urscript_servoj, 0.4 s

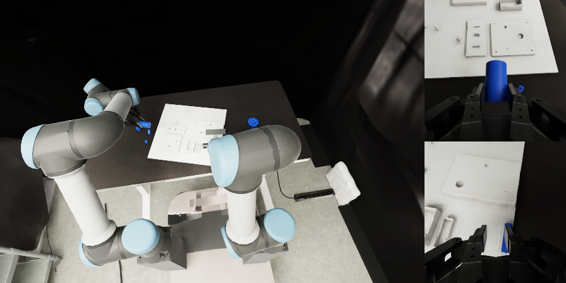R joints -168 -73 142 -193 -98 11, 450 -51 63, 56 -2 -83, -3 -100 0, 26. L joints -172 -58 88 -105 -121 119, 598 343 107, -15 -55 -82, -96 28 -1, 31. Camera -170 -14 1076, 53 -2 -85, -7 -100 -2
servoj([-2.9313, -1.2685, 2.4845, -3.3689, -1.7029, 0.1968]) # right
rq_move(177) # right
servoj([-2.9988, -1.0064, 1.5349, -1.8256, -2.1177, 2.0749]) # left
rq_move(163) # left

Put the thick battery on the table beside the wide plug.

servoj([-2.9000, -1.2785, 2.5194, -3.3768, -1.8125, 0.3628]) # right
rq_move(179) # right
servoj([-2.8811, -0.9077, 1.5555, -1.9082, -2.0982, 2.1326]) # left
rq_move(255) # left
